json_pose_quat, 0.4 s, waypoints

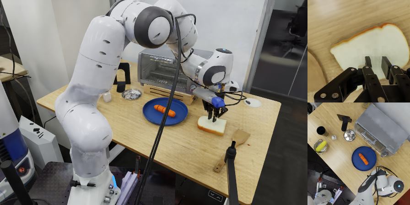R 398 -457 52, -1 0 -100, 71 70 0, 25. Camera -505 -272 736, 82 9 -56, 11 -99 0
{"arm": {"position": [0.398, -0.457, 0.052], "rotation": [0.005, -0.386, -0.922, 0.000], "gripper": 0.025}}

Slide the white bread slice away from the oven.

{"arm": {"position": [0.399, -0.458, 0.039], "rotation": [0.006, -0.387, -0.922, 0.007], "gripper": 0.050}}
